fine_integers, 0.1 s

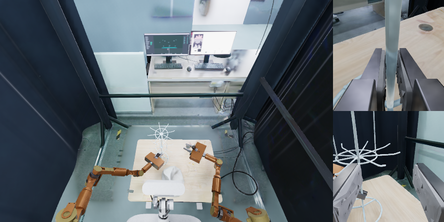R 611 -159 298, 47 88 -1, 88 -47 -3, 35. L 629 54 128, 76 -55 -34, -58 -81 0, 6. Camera -45 -28 1450, 68 3 -73, 2 -100 -2
61065,-15886,29776,-15789,-9106,-15368,3525,62887,5440,12751,22093,-7082,15467,591

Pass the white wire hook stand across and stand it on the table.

60963,-15839,29512,-15835,-9135,-15311,3420,60493,15130,9086,22428,-6454,15827,0
